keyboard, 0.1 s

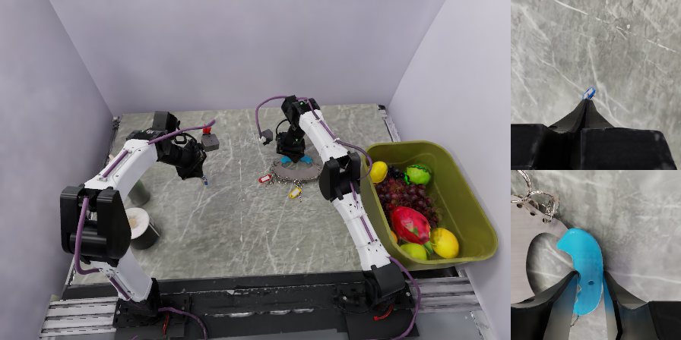R 131 866 654, -23 97 -1, -1 0 100, 28. L -183 742 501, 58 77 26, 42 -1 -91, 2. Camera 881, -1 82 57, 100 2 0

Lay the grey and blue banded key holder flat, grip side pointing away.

R> w1 i1 z19 L> x2
